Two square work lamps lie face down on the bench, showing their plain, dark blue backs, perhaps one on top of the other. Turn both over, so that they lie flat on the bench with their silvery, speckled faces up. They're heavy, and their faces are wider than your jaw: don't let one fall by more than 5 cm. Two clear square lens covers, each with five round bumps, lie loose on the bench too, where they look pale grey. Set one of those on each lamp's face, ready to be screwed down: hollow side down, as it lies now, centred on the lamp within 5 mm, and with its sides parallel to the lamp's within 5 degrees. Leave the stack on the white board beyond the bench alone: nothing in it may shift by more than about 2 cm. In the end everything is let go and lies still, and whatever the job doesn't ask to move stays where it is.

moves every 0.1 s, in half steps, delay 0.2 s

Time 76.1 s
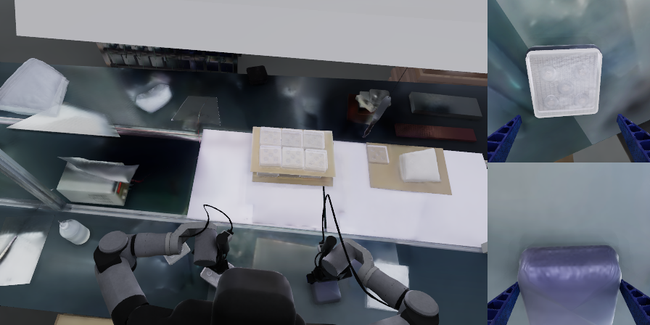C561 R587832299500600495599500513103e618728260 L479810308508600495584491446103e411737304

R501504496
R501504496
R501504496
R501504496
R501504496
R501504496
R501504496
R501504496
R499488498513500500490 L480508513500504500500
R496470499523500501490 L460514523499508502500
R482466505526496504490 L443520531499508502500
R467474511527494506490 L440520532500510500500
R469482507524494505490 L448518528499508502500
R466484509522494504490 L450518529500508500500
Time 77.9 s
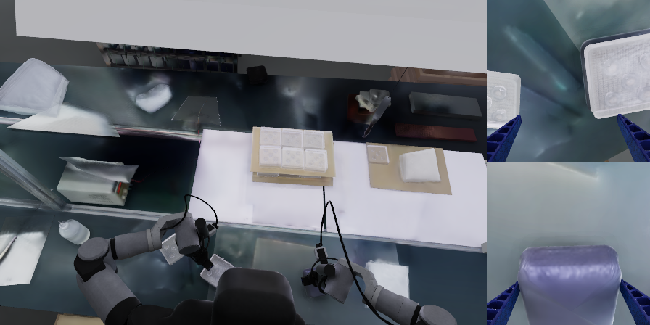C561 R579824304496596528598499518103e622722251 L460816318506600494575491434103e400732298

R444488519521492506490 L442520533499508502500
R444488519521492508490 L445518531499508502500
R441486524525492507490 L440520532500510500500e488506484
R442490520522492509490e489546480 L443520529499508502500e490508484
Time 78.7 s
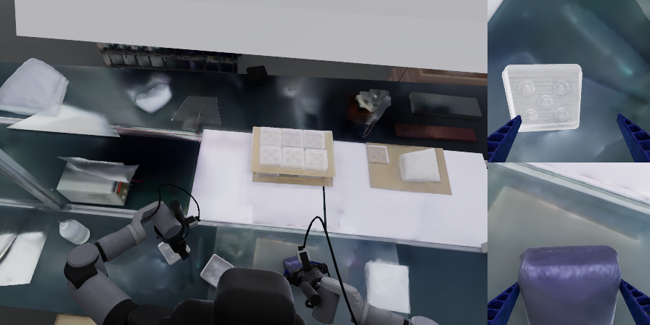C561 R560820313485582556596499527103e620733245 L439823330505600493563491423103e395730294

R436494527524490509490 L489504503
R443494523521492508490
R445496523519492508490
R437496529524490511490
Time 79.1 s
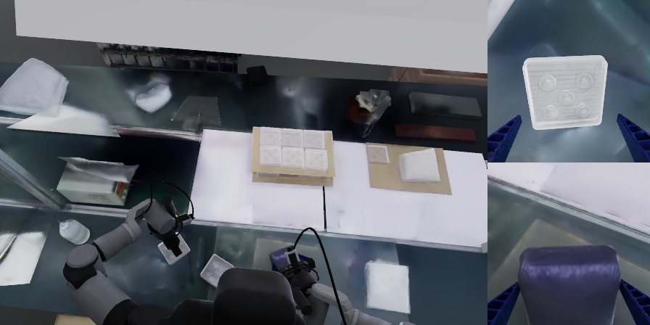C561 R546818320475568569594499534103e614744241 L432826334505600493561491421103e394730293

R443496523520492510490e464548473
R449500522520494510490e461548470
R440494532526492512490
R451500523518494510490
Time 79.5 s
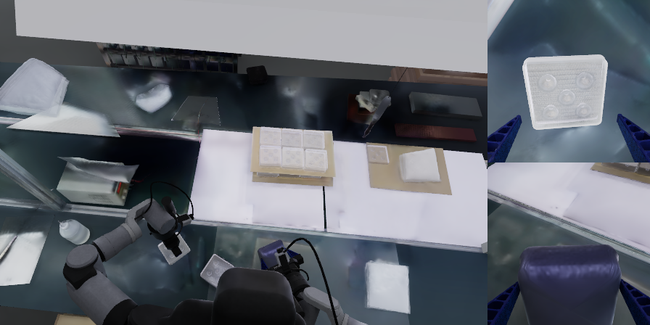C561 R534817325467555577592499540103e608754237 L432826334505600493561491421103e394730293

R451502523520494510490
R443498531527492514490
R459502519517494511490
R467508519518496510490
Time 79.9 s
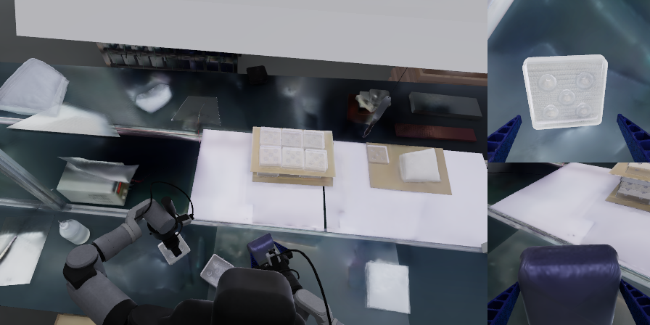C561 R522816331458538583589499546103e597763232 L432826334505600493561491421103e394730293

R452500527529494515490
R449510524529494521490e272554419
R470520524527498521490e296532477
R493520508516502515490e387512502
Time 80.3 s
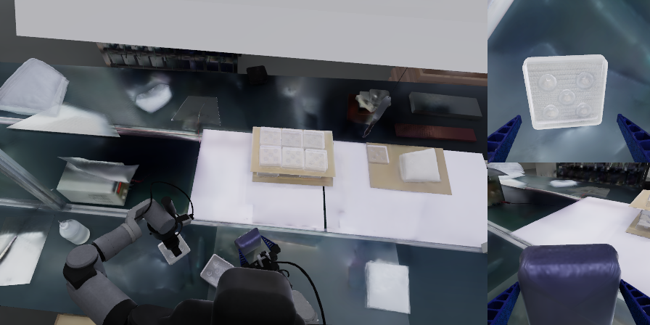C561 R512814335450520584586498551103e580772222 L432826334505600492561491421103e394730293

R511524491502504507490
R523520473
R524518461
R529520452495500496490e539488468
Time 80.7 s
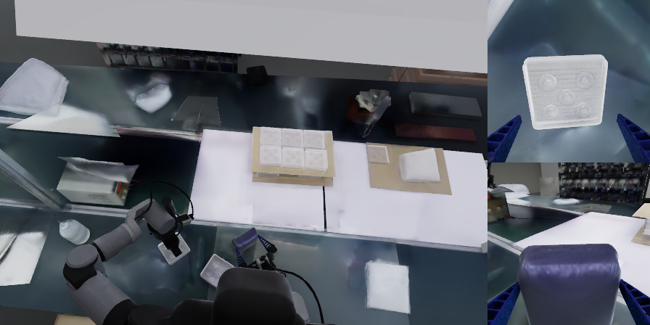C561 R509818336448505585585499552103e555776218 L432826334505600492561491421103e394730293

R531522451493500496490e550484465
R528522450493500496490
R528524448491500495490
R529528450490500493490
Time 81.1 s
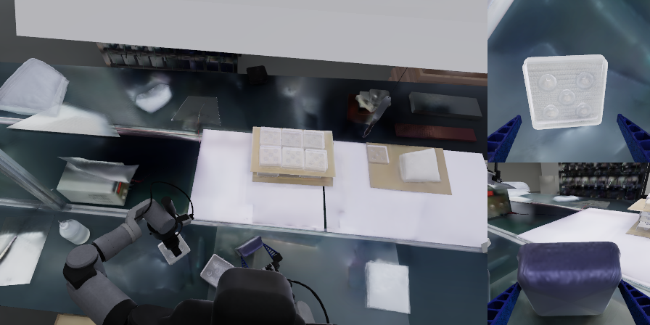C561 R514820329448506585585499552103e560774213 L432826334505600492561491421103e394730293

R528526454488502492490
R522526463486502492514e540480477
R518528468484500491500e548482485
R512532472483498489500
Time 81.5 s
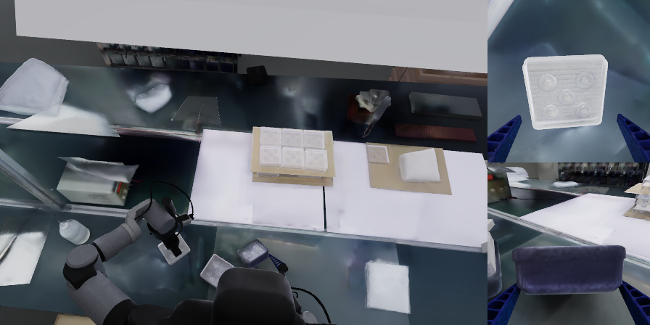C561 R520826318449516585586499552102e565770206 L432826334505600492561491421103e394730293

R506524481484498491500
R502514488491498495500
R497510495493498494500
R499514496490500493500
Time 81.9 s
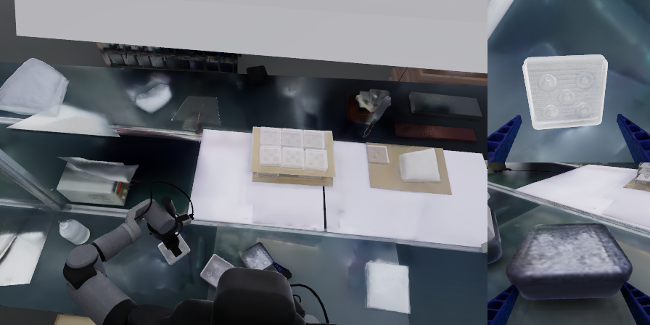C561 R524832313451530582586500552104e574767205 L432826334505600492561491421103e394730293

R499514496490500493500
R499512496493500496500
R499508498495498496500
R499508498
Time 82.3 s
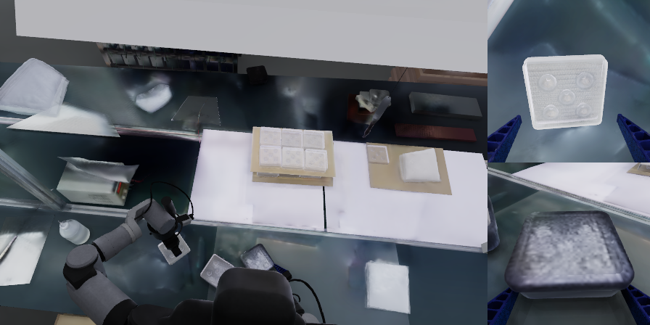C561 R524836312452538580586499552104e579766207 L432826334505600492561491421103e394730293

R498506499
R499510498
R501512498
R501508498
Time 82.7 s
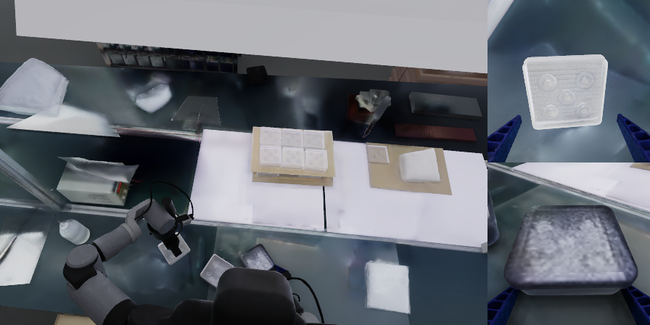C561 R524837312452539578585499552104e581766208 L432826334505600492561491421103e394730293

R502504499
R502504499
R502504499
R502504499
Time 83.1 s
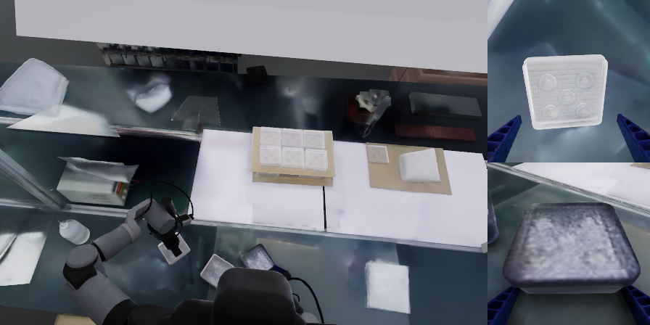C561 R524838312452539578585499553104e580766208 L432826334505600492561491421103e395731293

R502504499
R502504499
R502504499
R502504499
R502504499
R502504499
R502504499
R502504499
R508504486 L496518501
R516504474 L489536501
R525490457 L490540497
R531478451 L496534499
R544470471498508499500 L501524498
R557468496496514501500 L501516496
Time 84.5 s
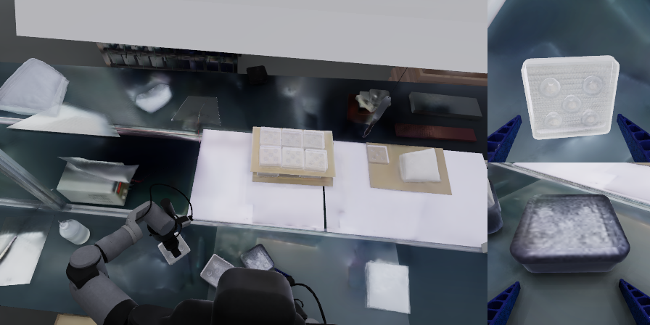C561 R528837305452540578585499552104e580763203 L430832334505600493561491421103e395733293

R539478503498510501500 L501506498
R539476503498510499500 L503502497
R552472501496514499500 L504502493
R566468503496516499500 L507502492
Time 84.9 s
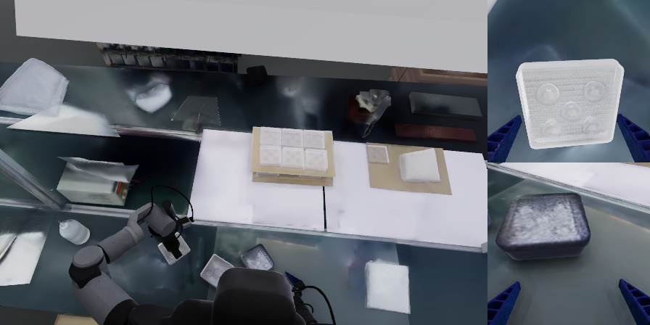C561 R538833303459543581589500546104e584757198 L431834334505600493561491421103e396735293

R539476503498510499500 L504502495
R541476504498510499500 L501504496
R554472501496514501500 L501508496
R566468501494516498500 L503510497
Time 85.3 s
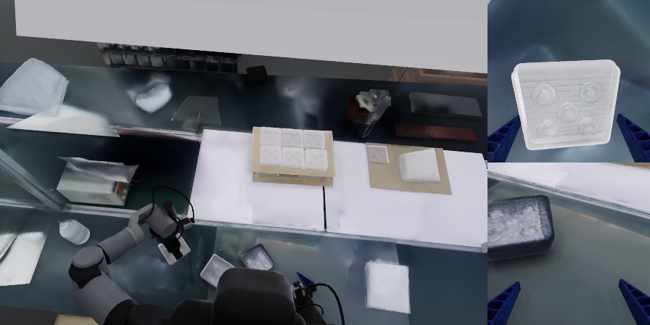C561 R549829303467545583593500537104e588752195 L431835333505600493561491421103e396735293

R539476501498510499500 L502508499
R539476503498510499500 L501506498
R554472501496514501500 L501504498
R561468504496514499500 L501504498
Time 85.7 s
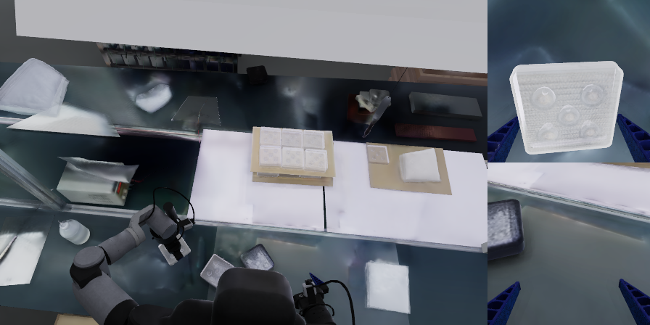C561 R559825303475548584596500529104e592747194 L432836333505600493561491421103e397736293

R539478501498510499500
R530480503498508499500
R531482501498508499500
R530480503498506499500
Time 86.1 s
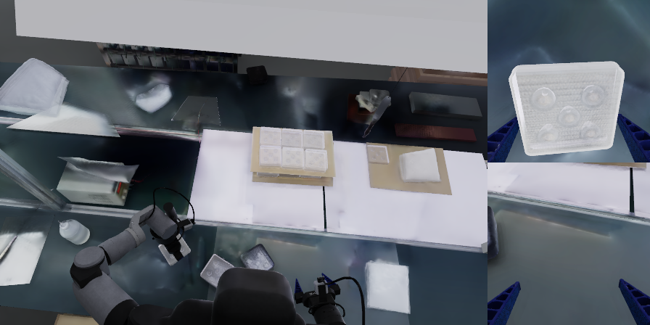C561 R571821303484552584598500519104e597741193 L432837333505600493561491421103e397736293

R523486501498506501500
R516486503e503492497
R512490502500504500500
R509488505
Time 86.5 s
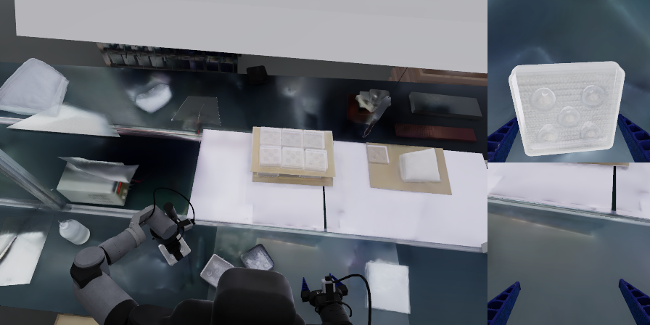C561 R577818303489553584599499514104e599737194 L432837333505600493561491421103e397736293

R505490504499502502500
R506492502
R506492502500502500500
R506492502
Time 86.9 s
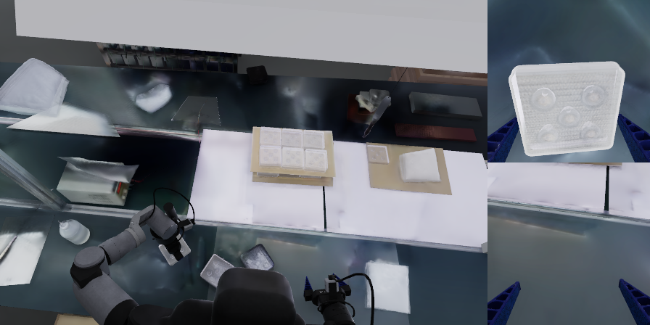C561 R580817303491554584599499512104e600736193 L432837333505600493561491421103e397736293

R502492501499502502500
R498494501
R495496503
R495496503
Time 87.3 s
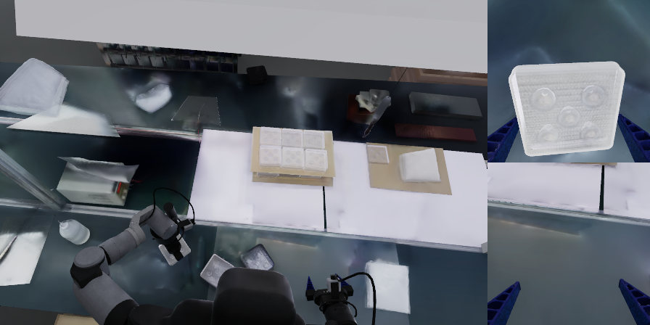C561 R582816303492555583599499510104e600735193 L432837333505600493561491421103e397736293

R495496503
R495496503
R495496503
R498498501
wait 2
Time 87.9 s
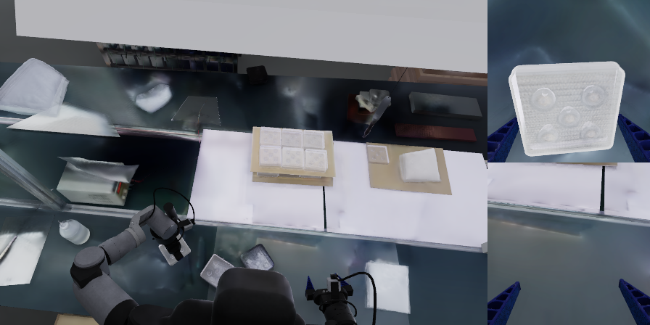C561 R581816303492554583599500510104e600735193 L432837333505600493561491421103e397736293

L500500500500498500494
L500500500500498500494
L500500500500500500488
L500500500500500500494
L500500500500500500494
